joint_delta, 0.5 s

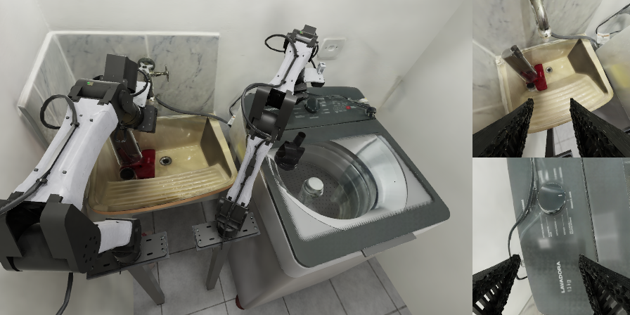R joints -40 120 135 -76 9 61, 362 -477 441, 26 -42 -87, -92 15 -35, 88. L joints -17 64 69 -57 1 0, 277 59 429, 57 -19 -79, -31 -95 1, 56. Camera -255 15 904, 58 -30 -76, -29 -94 15

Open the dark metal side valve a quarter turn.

R546470473443361526501 L500500500500500500501
